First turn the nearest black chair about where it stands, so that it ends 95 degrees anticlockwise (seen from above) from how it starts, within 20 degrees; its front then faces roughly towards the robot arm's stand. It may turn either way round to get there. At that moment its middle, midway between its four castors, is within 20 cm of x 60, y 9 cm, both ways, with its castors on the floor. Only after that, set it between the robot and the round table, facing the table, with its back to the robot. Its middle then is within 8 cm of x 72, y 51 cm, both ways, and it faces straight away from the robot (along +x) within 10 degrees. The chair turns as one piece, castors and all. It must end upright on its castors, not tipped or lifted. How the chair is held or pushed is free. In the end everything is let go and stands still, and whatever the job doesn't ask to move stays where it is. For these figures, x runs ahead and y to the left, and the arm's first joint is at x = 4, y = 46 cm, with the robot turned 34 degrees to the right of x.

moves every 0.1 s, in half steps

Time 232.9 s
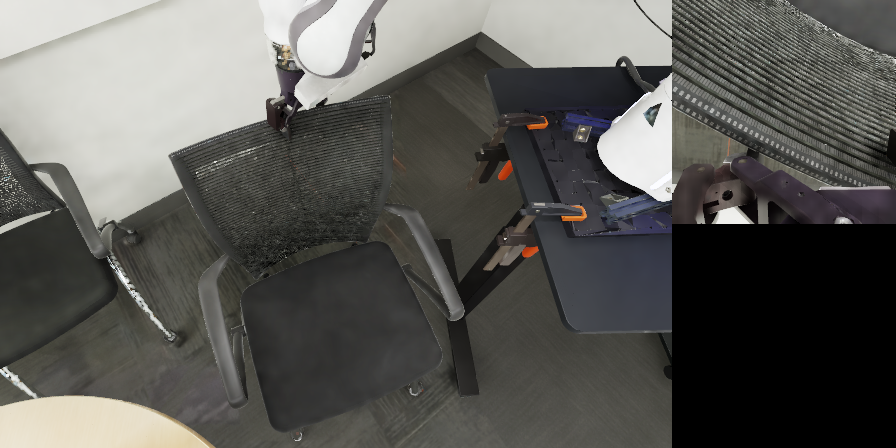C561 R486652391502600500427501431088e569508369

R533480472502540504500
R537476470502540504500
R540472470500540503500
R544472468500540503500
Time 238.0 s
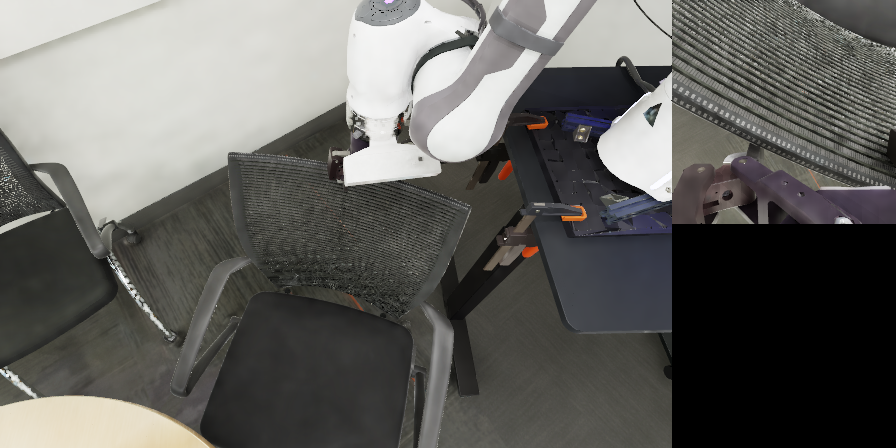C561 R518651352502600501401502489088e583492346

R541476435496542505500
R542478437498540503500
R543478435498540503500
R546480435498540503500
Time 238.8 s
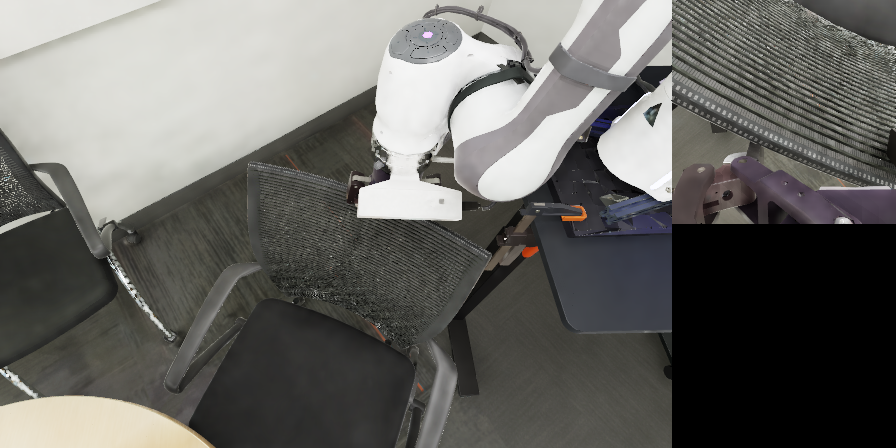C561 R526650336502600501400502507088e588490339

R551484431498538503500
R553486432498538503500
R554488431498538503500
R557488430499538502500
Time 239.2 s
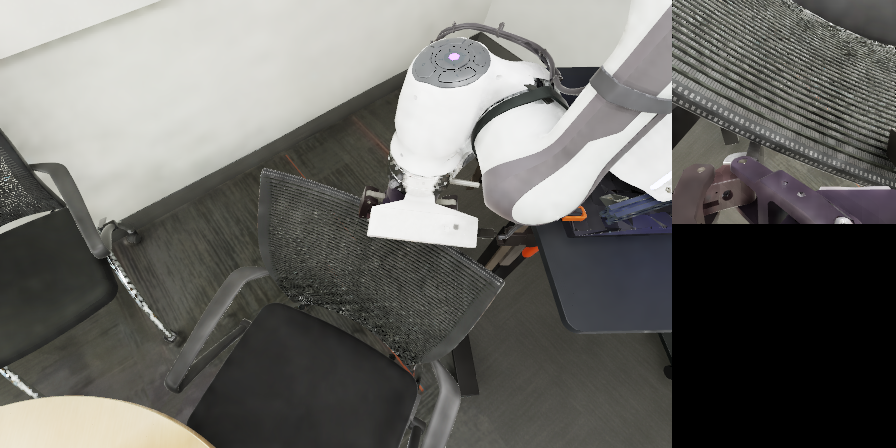C561 R531650327501600501401501515088e591489334

R558490429499536502500
R560492430499536502500
R560494430499536502500
R563496429499534502500
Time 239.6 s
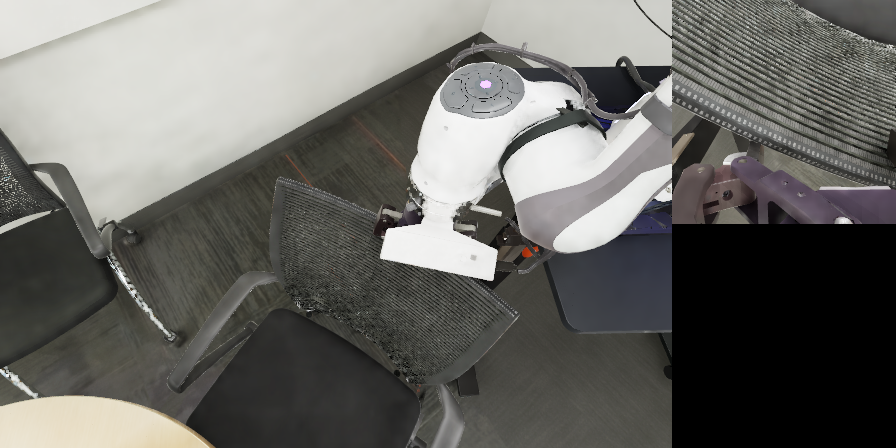C561 R536650317501600501403501524088e594489330

R563496429499534502500
R564496431499534502500
R565496429499534502500
R565496429499534502500
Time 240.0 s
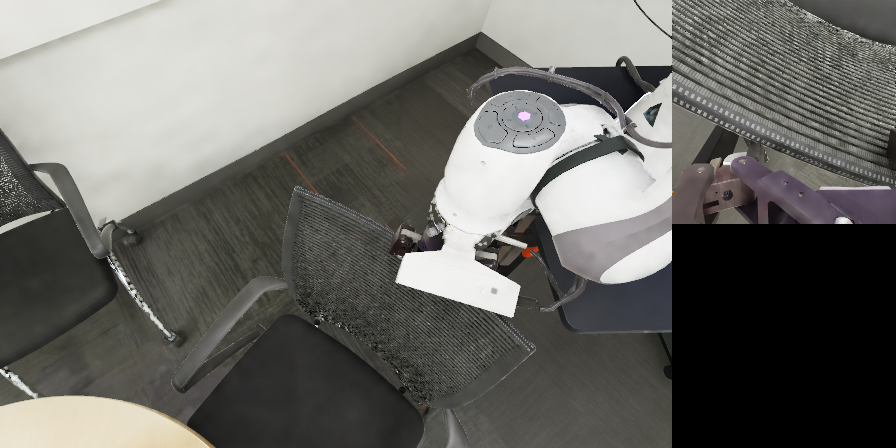C561 R541650308501600500405501531088e598489326

R564496431500532500500
R564496431500532500500
R563498432500532500500
R562498434500532500500
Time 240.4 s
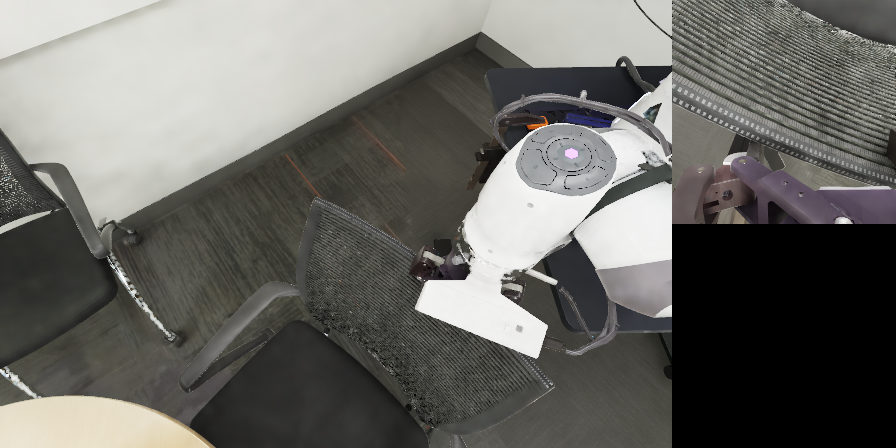C561 R548649297500600500408500540088e603489321

R557498433500532500500
R556498432500532500500
R553498432498532499500
R549500431498532499500
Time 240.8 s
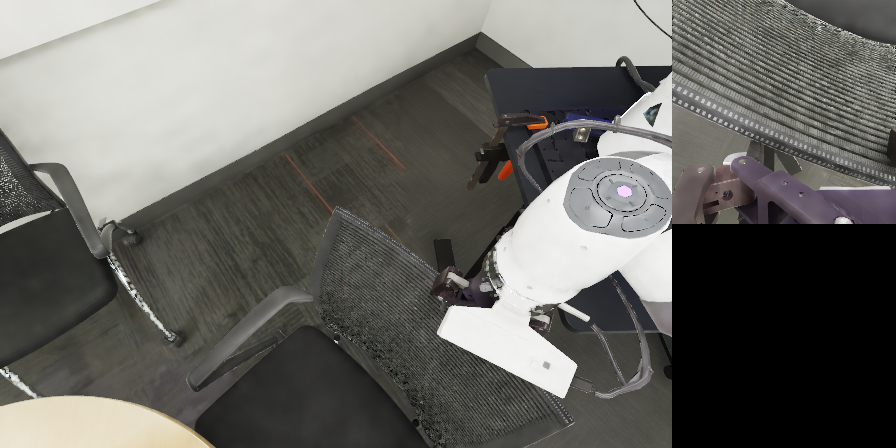C561 R554649289500600500412500547088e607489318

R542500434498530499500
R538500436501530498500
R529500454501526498500
R525500459501524498500
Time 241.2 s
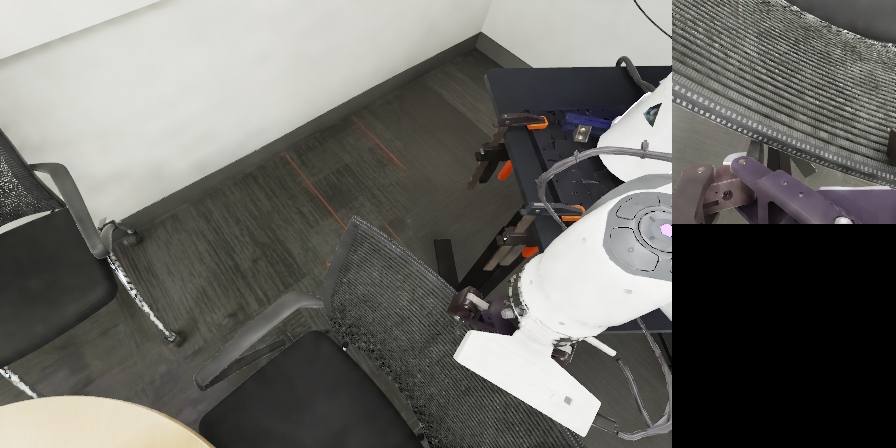C561 R559649280500600500415500553088e611489314

R522502464498524499500
R518502473498522499500e532508474
R516502475498522499500e534508471
R518502473500522500500
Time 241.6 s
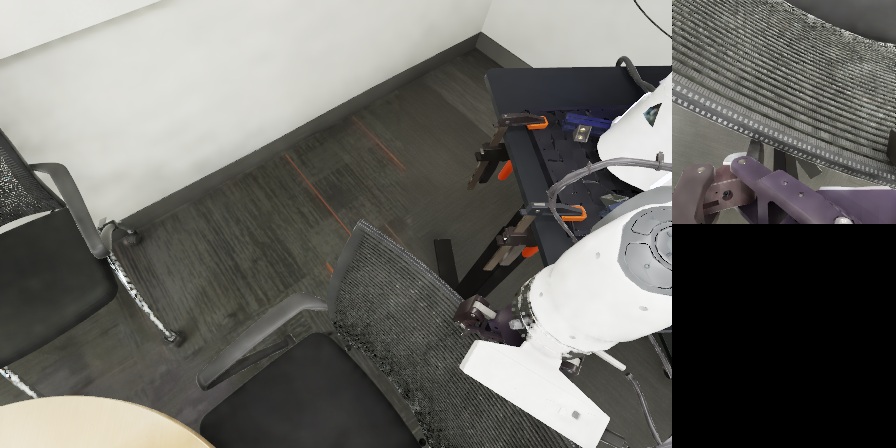C561 R560649277500600500416500555088e613490312

R514502481500512500500
R511502488498500499500
R508502496498490499500
R507502500498482499500
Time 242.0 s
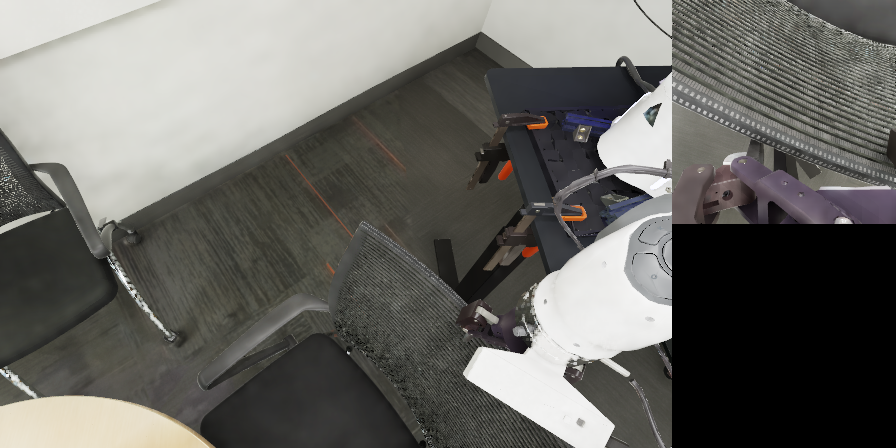C561 R560650276500600501415499553088e615490310

R507492500498468499500
R507482498498460499500
R505480496498468499500
R505480496497482498500
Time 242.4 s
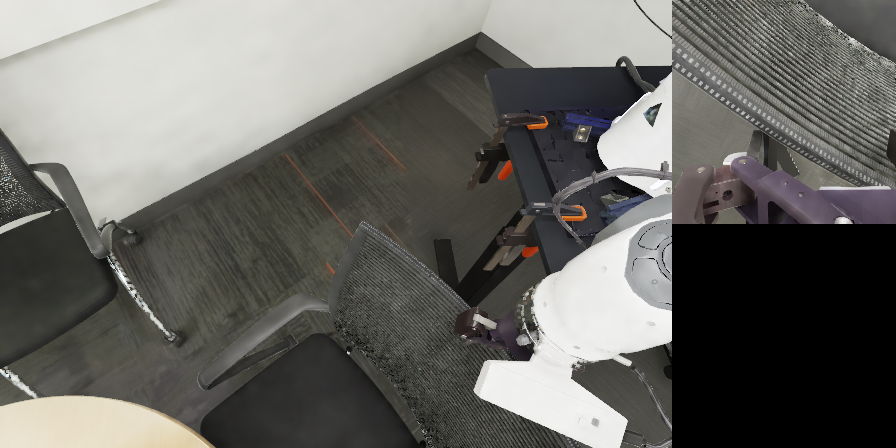C561 R560650276500600502408499539088e614491310

R508480496497492498500
R510482497
R510482497
R511482498
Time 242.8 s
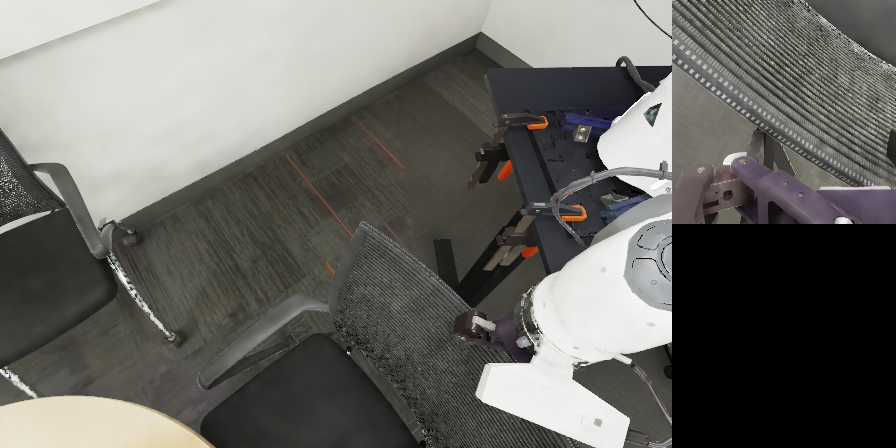C561 R560650276500600502407499536088e614491310

R511482498
R509486502
R509492504
R505496506
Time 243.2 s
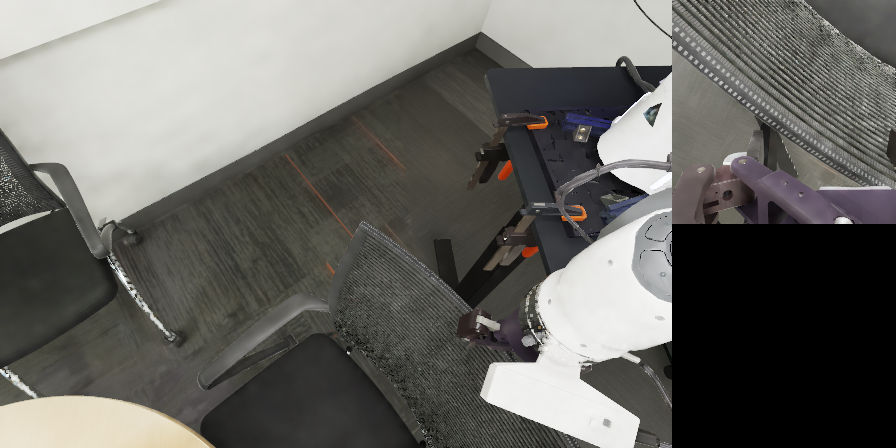C561 R561647276501600500407501536088e615489312

R504500505
hold
hold
R498504499
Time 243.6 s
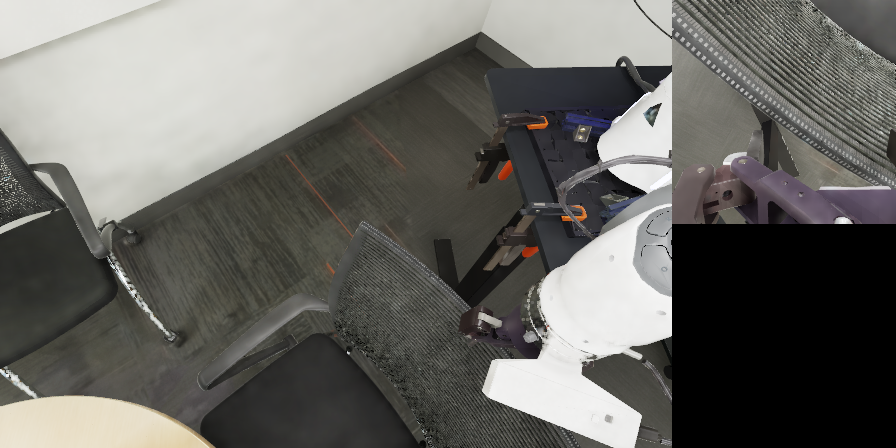C561 R562647276501600500407501536088e615488313

R497504498
R497504498
R497502498
R496502499
R496502499
R496502499
R496502499499454502500
R497502498499410502500
R495490496499412502500
R492474497499434502500
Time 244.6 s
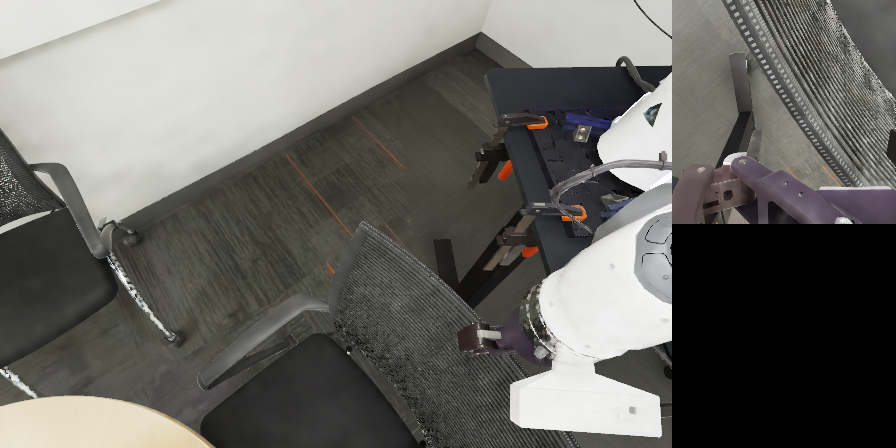C561 R561648276501600501400501506088e613489314

R492460494497454500500
R496450492497464500500
R501412496498476499500
R505376504500488497500
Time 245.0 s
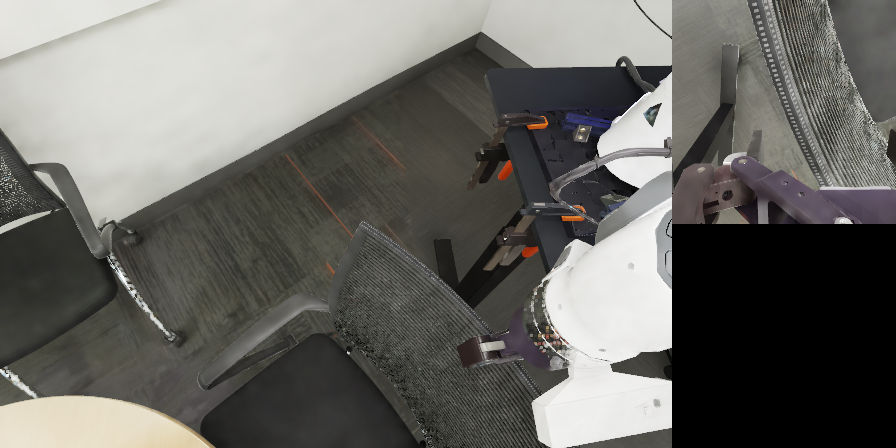C561 R559643274499600500401499485088e613486317

R510344507
R520326507
R527370508
R531420508
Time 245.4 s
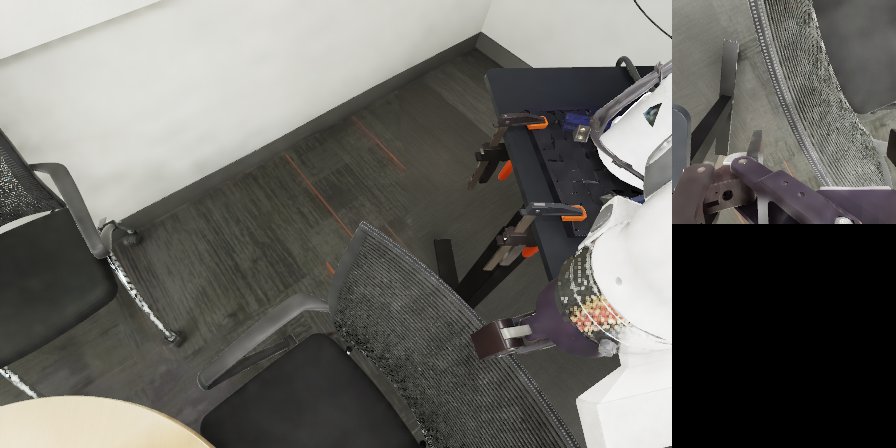C561 R557619274499600500402499481088e620476334

R530470510
R524498511
R520506507
R515504504
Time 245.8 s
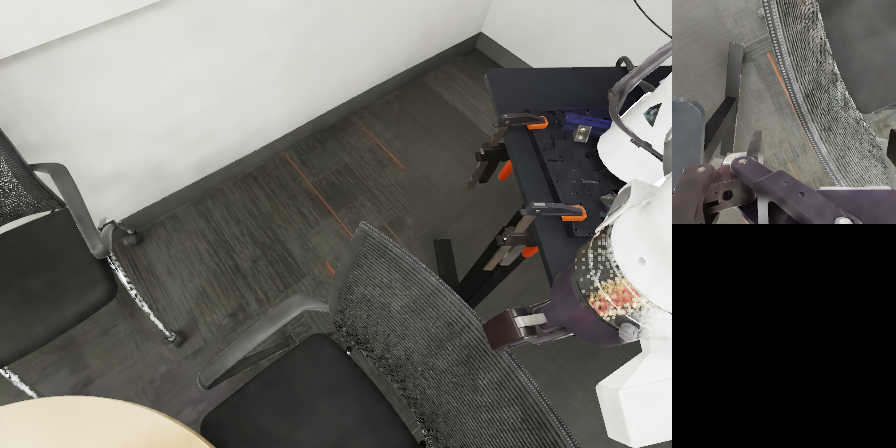C561 R559617275500600499402500482088e621475339

R510502500
R506500499
hold
hold
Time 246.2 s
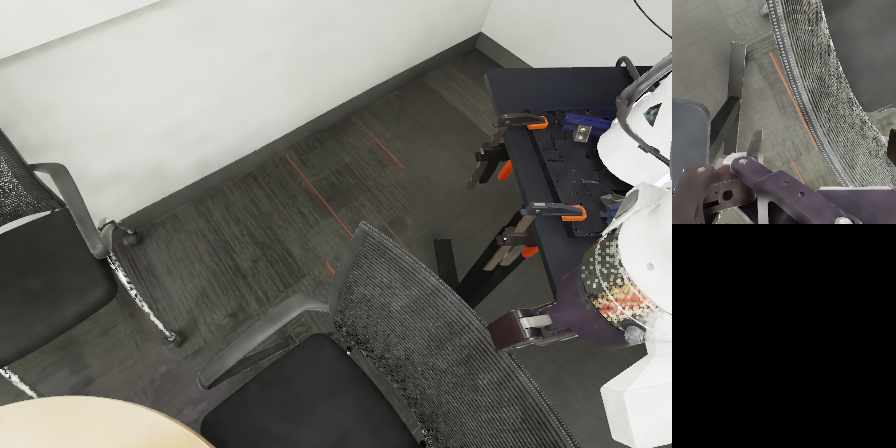C561 R560617275500600500401500483088e622475338

hold
hold
hold
hold
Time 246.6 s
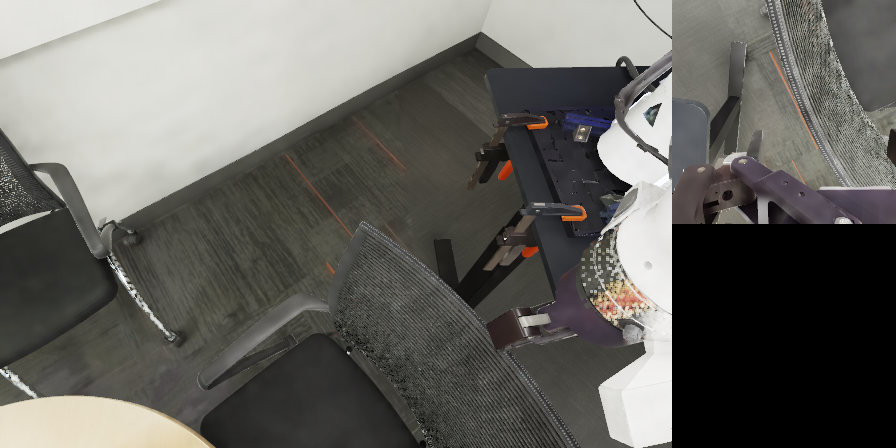C561 R560617275500600500401500483088e622475338

hold
hold
hold
hold
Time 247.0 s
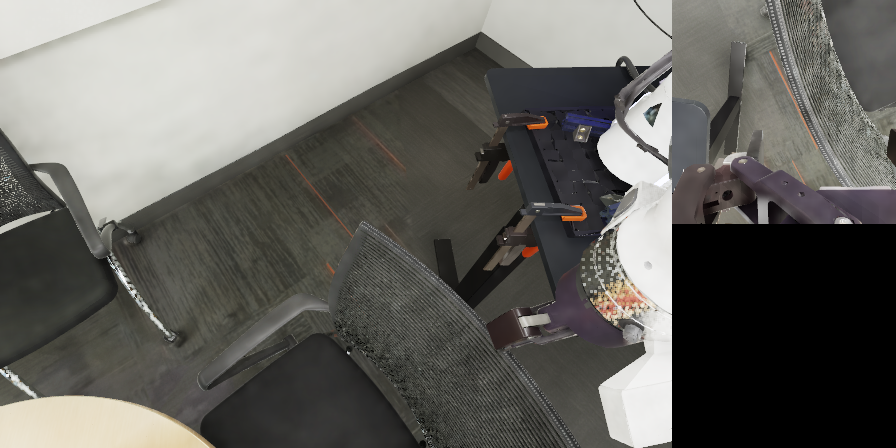C561 R560617275500600500401500483088e622474338

hold
hold
hold
hold
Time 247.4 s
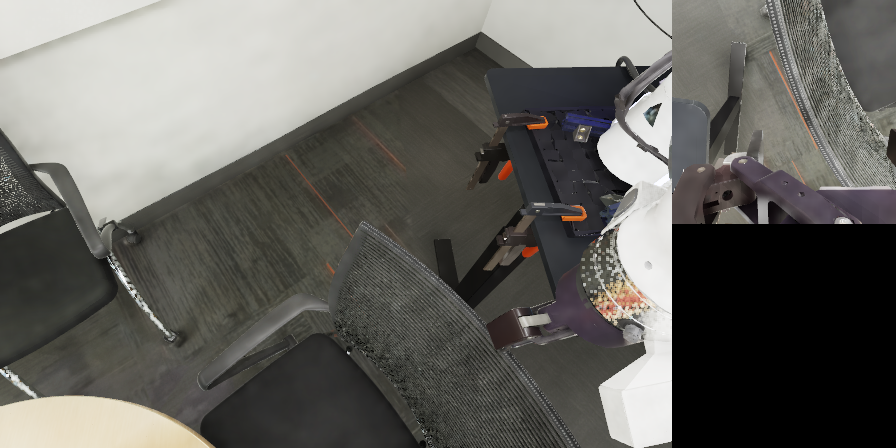C561 R560617275500600500401500483088e622474339

done
